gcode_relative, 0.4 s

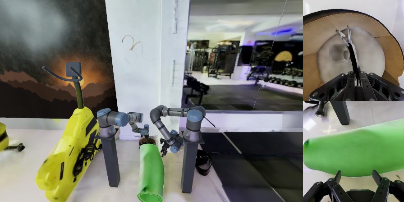R 182 -125 268, -20 45 -87, 98 8 -18, 88. L 634 105 47, -6 -1 -100, 99 10 -6, 9. Camera -870 -110 1289, 94 8 -33, 8 -100 -1

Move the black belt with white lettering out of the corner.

T2 G91 G1 X-2.6 Y5.5 Z26.9 A0.0 B0.2 C0.0 S0.0
